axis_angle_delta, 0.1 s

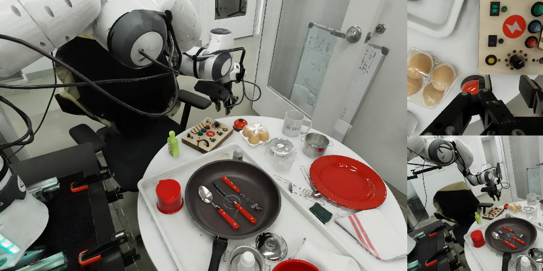R 716 295 142, 13 7 -99, -42 91 1, 40. Camera 213 -458 751, 37 68 -64, 88 -48 0

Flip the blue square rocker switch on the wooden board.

position: -5.3 -1.0 7.4; rotation: -0.65 0.76 -0.02 2.1; gripper: 8.1
